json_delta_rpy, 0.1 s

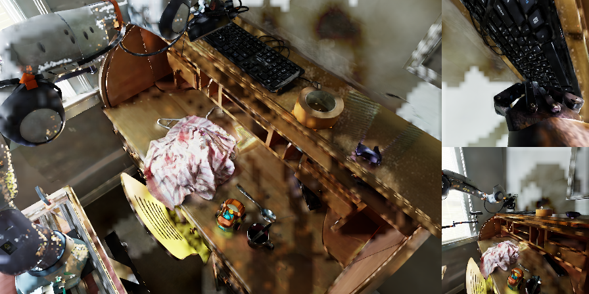R 834 192 472, 70 12 -70, -61 61 -51, 0. Camera 293 -465 978, 35 44 -83, 79 -62 0

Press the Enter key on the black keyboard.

{"arm": {"position": {"x": -1.7, "y": -13.6, "z": -0.6}}}
